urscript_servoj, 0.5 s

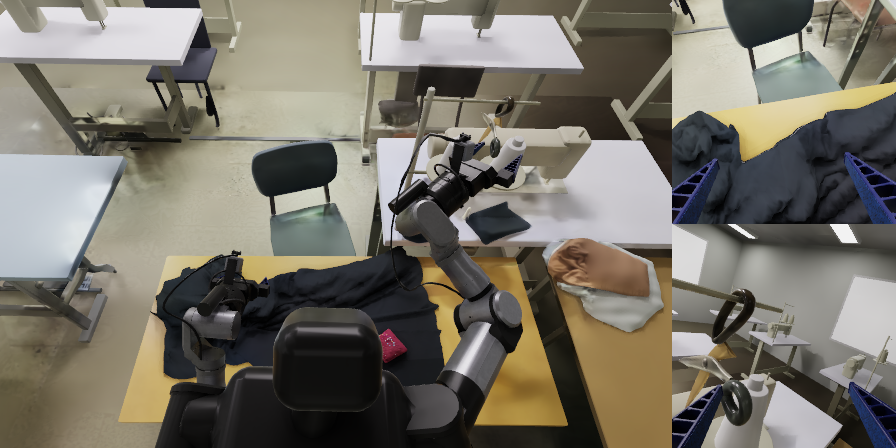R joints -71 -52 31 -91 24 91 -44, 597 -430 632, 66 -72 19, -74 -59 33, 103. L joints -7 8 8 -136 14 84 93, 436 233 244, 79 -9 -61, -12 -99 0, 103. Camera -83 -34 1297, 56 0 -83, 1 -100 1
servoj([-1.2317, -0.8997, 0.5394, -1.5907, 0.4123, 1.5940, -0.7734]) # right
rq_move(2) # right
servoj([-0.1294, 0.1476, 0.1441, -2.3812, 0.2453, 1.4690, 1.6173]) # left
rq_move(0) # left

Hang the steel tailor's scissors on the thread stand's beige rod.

servoj([-1.2041, -0.8866, 0.5031, -1.6287, 0.4340, 1.6088, -0.8065]) # right
rq_move(0) # right
